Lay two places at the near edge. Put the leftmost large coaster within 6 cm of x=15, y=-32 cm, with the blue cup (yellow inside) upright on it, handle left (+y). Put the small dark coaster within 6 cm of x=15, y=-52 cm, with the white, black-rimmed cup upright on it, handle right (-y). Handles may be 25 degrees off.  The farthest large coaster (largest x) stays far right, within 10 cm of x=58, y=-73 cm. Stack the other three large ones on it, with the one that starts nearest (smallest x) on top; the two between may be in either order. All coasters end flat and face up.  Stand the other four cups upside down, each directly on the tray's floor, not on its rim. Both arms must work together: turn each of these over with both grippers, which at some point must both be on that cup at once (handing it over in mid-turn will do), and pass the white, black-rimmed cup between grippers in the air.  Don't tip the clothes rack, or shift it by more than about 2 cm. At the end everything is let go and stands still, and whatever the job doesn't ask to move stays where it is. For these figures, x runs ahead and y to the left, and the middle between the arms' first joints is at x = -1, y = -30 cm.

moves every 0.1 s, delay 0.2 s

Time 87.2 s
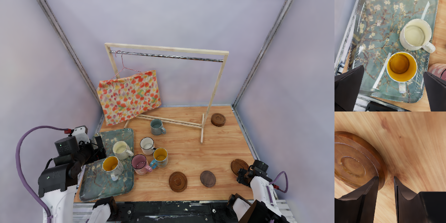C549 R605716308527594522455533417025 L408650317480565573597501525091

R501502499
R500502498
R500502498
R500502498
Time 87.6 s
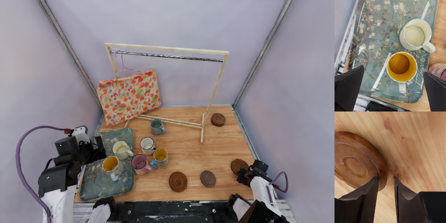C549 R605716308528593523455534418025 L408650317480565573597501525091

R500502498
R500502498499501500475
R500502498499501500475
R500501497499501500485
R498500494497501501487
R497501494497501501487
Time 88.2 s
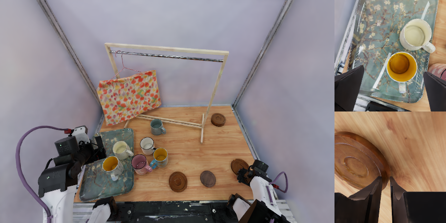C549 R605716309529593524455536418014 L408650317480565573597501525091

R497501494497501501487
R498501494497501501490
R498501494497501501490
R497501494497501501490
R498500495
R499500495
R499500495
R499500496
R499500496
R500500497
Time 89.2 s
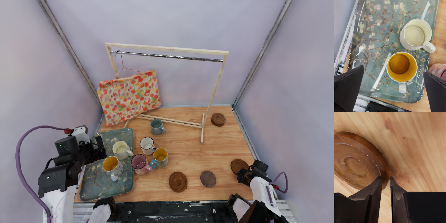C549 R605716308528593524453535419014 L408650317480565573597501525091

R500500498
hold
hold
R504491504501499498490 L500500500499500500460
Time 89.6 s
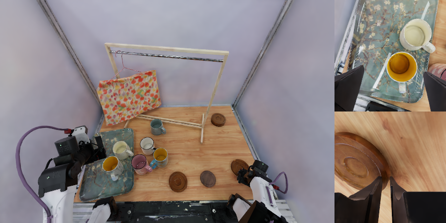C549 R605716308529593523453535419014 L408650317480565573597501525091

R509481509503499497490 L500500500499500500460
R508475510503499497490 L500500500499500500460
R509471513505499496490 L500499500500500500484
R509461517508498495490 L501499499500500500489
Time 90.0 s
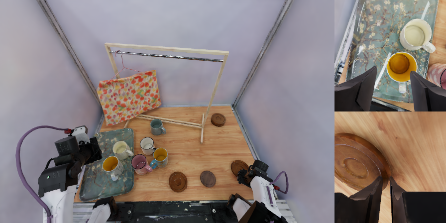C549 R605716306527594519452530417013 L408650318480565573597501525050

R509454519509496495490
R506452527510495496490
R504454533509494497490
R500461544508493498490
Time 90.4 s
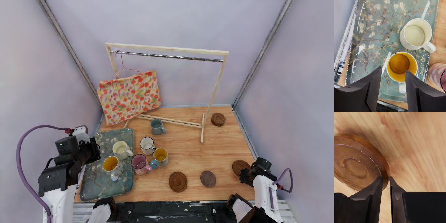C549 R605710305528595516452528417013 L408650318480565573597501525037

R500466552508494499490
R503474547509497498490
R504479551510500498490 L504500501499501500500
R504481555511502498490 L509501502498502500500
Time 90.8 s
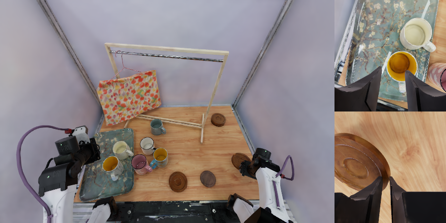C549 R603699313526595518461527412013 L409651317480566573597501525037

R504479564512501498490 L512502502497502500500
R505481569513502498490 L517506503495503500500
R505482571514502498490 L520509504493502501500
R504482572514502498490 L524511505492503501500
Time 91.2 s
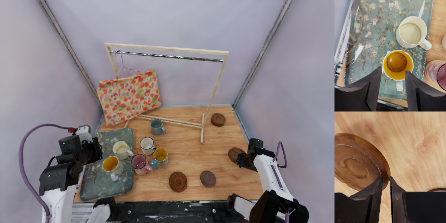C549 R601699321524596515463523410013 L411650318483566573598501521037

R504481574515502498490 L529513506490503502500
R503480574515502498490 L531515506488503502500
R503481573514502498490 L534516506487503503500
R503482559514502499490 L522512503491500502500
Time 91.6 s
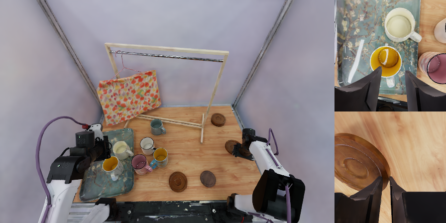C549 R600698335524596514465522409013 L420653320490572569599503512037

R502483558513502499490 L522512503491500503500
R500484557512501500490 L524511502491501503500
R499482566512501500490 L532512505489504503500
R498484556512501500490 L525512504491503503500
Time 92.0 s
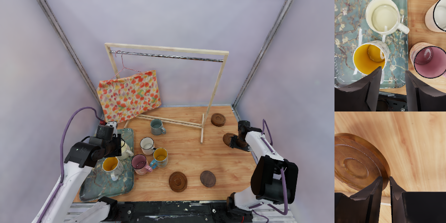C549 R600698347525596516465524409013 L431658323494580559600505504037

R498484554512501500490 L524514503490502503500
R498483554511501500490 L526512502490503503500
R498482565511500500490 L535513504489506503500
R498484556512500501490 L525512503491504503500
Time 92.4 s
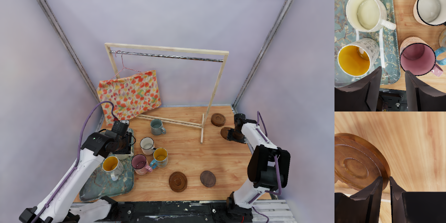C549 R599697360525595516467525409013 L443661326497586551600506496037

R496485553511501501490 L525514501489504503500
R496484551510501501490 L528513500488505502500
R496481562511500501490 L537514502487508502500
R495484553511500501490 L529514499488507502500
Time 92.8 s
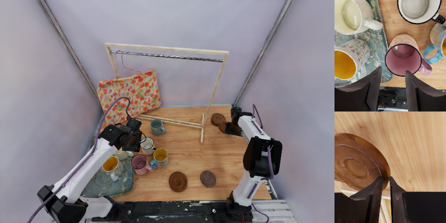C549 R599696372526595517468525409013 L452665329498590543599508489037

R495488549510500502490 L527517497488506502500
R495490545508501502490 L525516496488506502500
R496489551510501502490 L529516498488506502500
R495490545510501502490 L524516496489506502500
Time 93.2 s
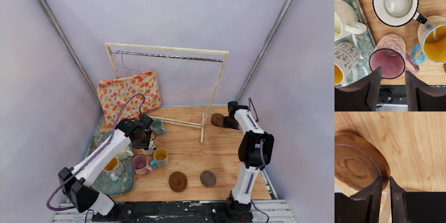C549 R598695384525595519469526409013 L463668332500594534598507480037

R494495535509500502490 L516517494490504502500
R495496528509501502490 L508516493492503502500
R496497528510501502490 L507514494493502501500
R496497529511501501490 L507514494494502501500
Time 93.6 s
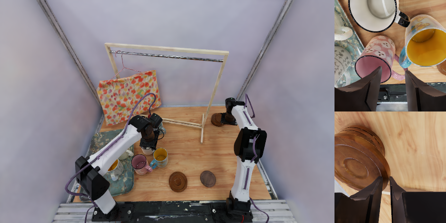C549 R597697392525595519470526408013 L471673334501596527597506475037

R496494530512501501490 L506513495495502501500
R496492531512501501490 L506512496496502501500
R497490532513501501490 L506512498496502501500
R497491532513501501490 L506513498496502501500
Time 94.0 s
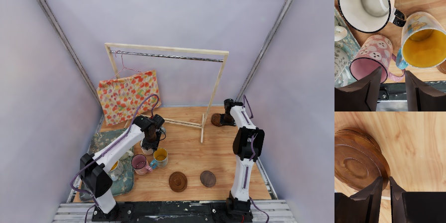C549 R596701392525596516470523408013 L473676333501597523596505473037

R497492531512501501490 L506513498496502501500
R497490531513501501490 L505509498497502500500
R497488530513501501490 L503506497
R498486527513501501490 L502504497
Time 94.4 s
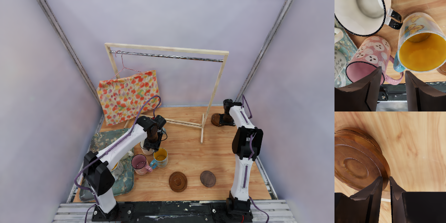C549 R596702393525596516470523407013 L474679334501598521596505472037

R498485527513501501490 L501504496
R498485527513501501490 L500504496
R498485527513501501490 L500504496
R498486526512501501490 L500504496
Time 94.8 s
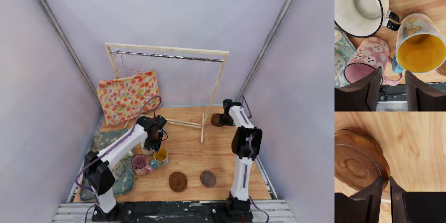C549 R596703394525596516470523408013 L475679334502598521596504472037

R497488522510500501490 L499504497
R497492515508500502490 L499503497
R497497508504500502490 L498503498
R498501503 L498502498
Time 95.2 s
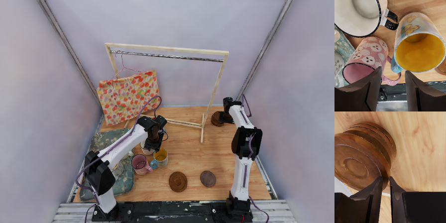C549 R596700398526594523469530410013 L475679333502598520596504471037

R499502499 L498502498
R500502498 L498502498
R500502498 L498502498
R501502498 L498502498
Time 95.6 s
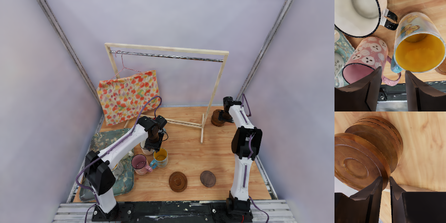C549 R595699401524593527468534411013 L475680333502598520596504471037

R501502498 L498502498
R501502498 L498501499
R501502498
R501502498
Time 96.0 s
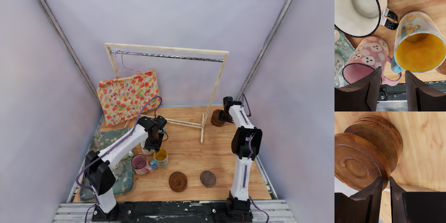C549 R595699401524593527468534411013 L475680333502598519596504471037

R501501498
R501500498
R501500498
hold
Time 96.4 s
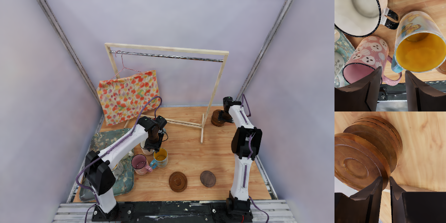C549 R595700401524593526468533411013 L475680333501598519595504471037

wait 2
R501504499
R502508499
R502511499
R502514499
R502514500
R502512501
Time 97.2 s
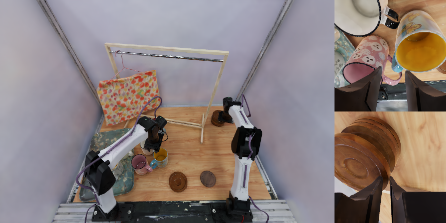C549 R595701400524594526468532411013 L475680333501598519595504471037

R501512502
R501512501
R501512501
R501510500
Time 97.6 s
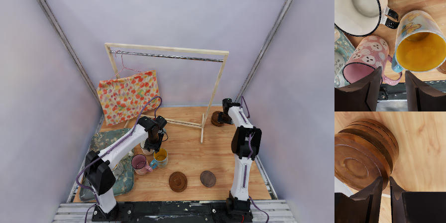C549 R595703400524594526468532411013 L475680333501598519595504471037

R501508500
R501507500
R501506500
R501506500
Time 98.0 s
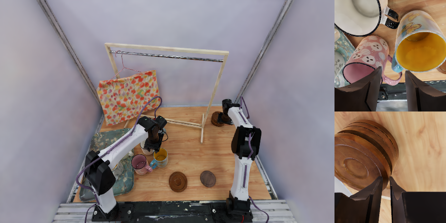C549 R595705401524594526468533411013 L475680333501598519595504471037

R501506499
R501504499
R501502500
hold
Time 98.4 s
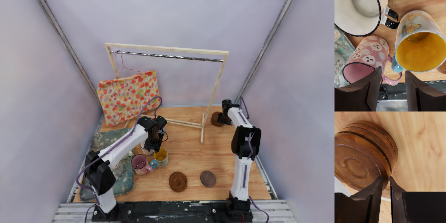C549 R595706401524594526468533411013 L475680333501598519595504471037

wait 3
L501508501500501500500
L501516502
L501525502501502500500
L501528503
